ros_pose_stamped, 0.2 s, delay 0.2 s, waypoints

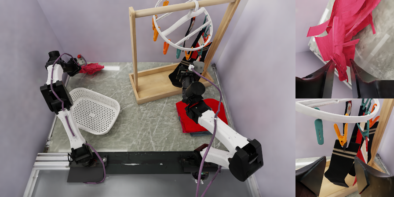R 369 -209 368, 98 -11 19, -12 -99 2, 52. L 580 467 96, 65 -37 -66, -73 -52 -43, 29. Camera -176 5 957, 52 -2 -85, 0 -100 2
right_pose: {position: {x: 0.3692, y: -0.2088, z: 0.3681}, orientation: {x: 0.636, y: -0.030, z: 0.769, w: 0.050}}
right_gripper: {position: 0.0519}
left_pose: {position: {x: 0.5798, y: 0.4666, z: 0.0965}, orientation: {x: -0.768, y: 0.489, z: -0.412, w: 0.021}}
left_gripper: {position: 0.0286}

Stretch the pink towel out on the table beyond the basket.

right_pose: {position: {x: 0.3695, y: -0.2090, z: 0.3675}, orientation: {x: 0.638, y: -0.029, z: 0.768, w: 0.051}}
right_gripper: {position: 0.0525}
left_pose: {position: {x: 0.5737, y: 0.4741, z: 0.0732}, orientation: {x: -0.772, y: 0.497, z: -0.395, w: 0.016}}
left_gripper: {position: 0.0000}
